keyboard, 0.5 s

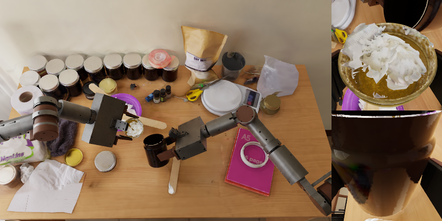R -7 885 350, -86 47 -21, 10 54 83, 71. L -114 828 403, 66 74 14, -28 42 -86, 64. Camera 989, 0 87 49, 100 0 0

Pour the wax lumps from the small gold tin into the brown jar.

R> w1 k2 l1 x41 L> d44 r16 w2 i18 e13 j15 x3
